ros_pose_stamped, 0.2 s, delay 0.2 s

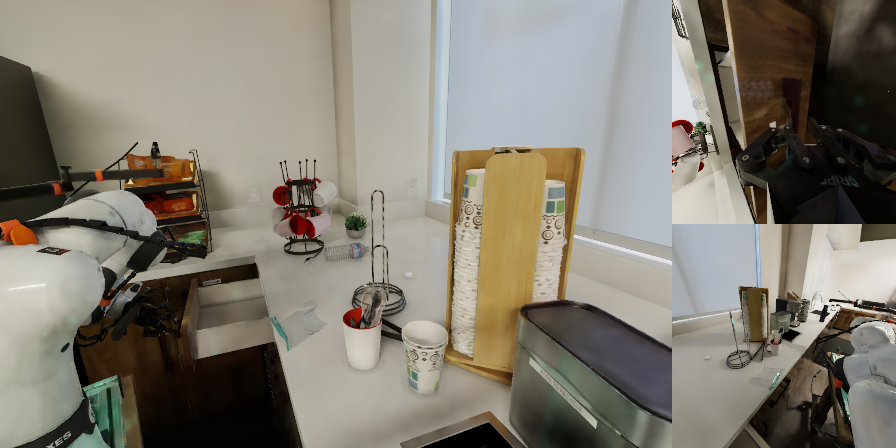R 250 613 -120, 75 -22 -62, -59 17 -79, 35. Camera 144 -561 511, 55 80 -26, 82 -58 -5
pose: {position: {x: 0.2495, y: 0.6134, z: -0.1203}, orientation: {x: -0.539, y: 0.720, z: -0.350, w: 0.261}}
gripper: {position: 0.0349}

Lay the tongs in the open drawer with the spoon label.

pose: {position: {x: 0.2545, y: 0.6139, z: -0.1185}, orientation: {x: -0.538, y: 0.721, z: -0.350, w: 0.262}}
gripper: {position: 0.0341}
